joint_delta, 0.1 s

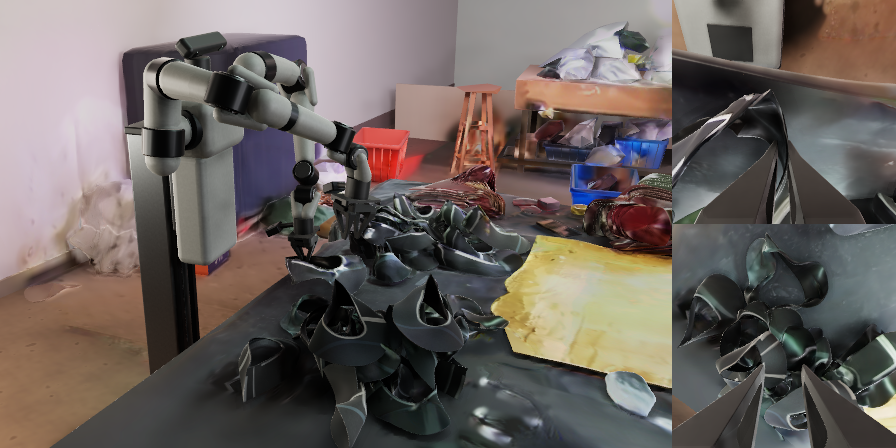R joints -91 27 -91 -97 3 4 -74, 381 -19 256, -9 -13 -99, 55 82 -16, 35. L joints -55 76 -110 -117 -78 -12 -35, 152 248 49, 3 1 -100, -7 100 1, 8. Camera 924 -1587 887, -33 88 -34, 94 35 0

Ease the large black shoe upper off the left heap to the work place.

R500500500500500500500501 L511487505510501508503517
